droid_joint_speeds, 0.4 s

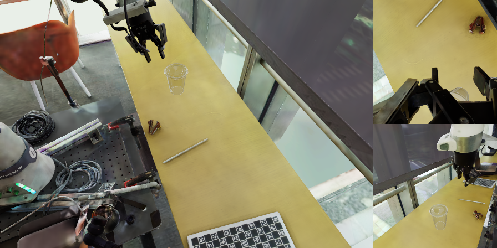R joints 8 3 23 -128 -34 121 -7, 485 181 271, 18 -44 -88, -82 43 -38, 53. Camera 356 -457 756, 21 56 -80, 94 -35 0

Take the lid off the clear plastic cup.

[0.21, 0.52, 0.00, 0.38, -0.44, -0.21, -0.23, 0.40]
